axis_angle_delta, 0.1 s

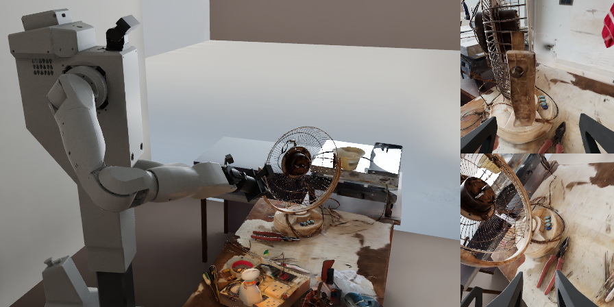R 635 -63 307, 60 65 -46, 37 -74 -57, 29. L 557 113 264, 94 31 -13, 31 -95 2, 74. Base. Head 5 46. Camera 670 -1631 1019, -10 93 -34, 99 11 0

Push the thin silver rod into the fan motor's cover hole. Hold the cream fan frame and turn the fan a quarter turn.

right rotation: 0.46 -0.78 -0.42 0.1; gripper: 3.0
left position: -0.5 -0.1 -0.1; rotation: 0.19 0.06 -0.98 1.3; gripper: 7.5
base: 0.0 0.0 0.0
